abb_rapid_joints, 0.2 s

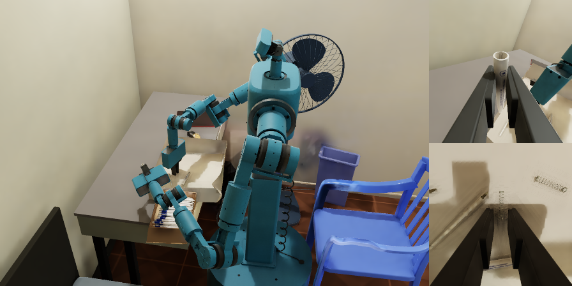R joints 148 -99 15 68 53 -95 -86, 445 -77 16, 0 0 -100, -38 -92 0, 14. L joints -102 -64 142 -109 -48 15 7, 531 114 177, 49 -86 -14, -82 -51 27, 9. Camera 36 1492 1290, 11 -82 -56, -99 -13 0
T_ROB_R: MoveAbsJ [148.0,-99.5,14.8,68.2,52.8,-94.9,-86.0], vmax, fine, tool0;
T_ROB_R: g_MoveTo 13.9;
T_ROB_L: MoveAbsJ [-102.2,-64.2,141.6,-109.3,-48.4,14.8,6.9], vmax, fine, tool0;
T_ROB_L: g_MoveTo 9.0;

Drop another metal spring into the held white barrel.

T_ROB_R: MoveAbsJ [147.8,-99.5,14.7,68.0,52.7,-94.7,-86.0], vmax, fine, tool0;
T_ROB_R: g_MoveTo 13.4;
T_ROB_L: g_MoveTo 0.0;
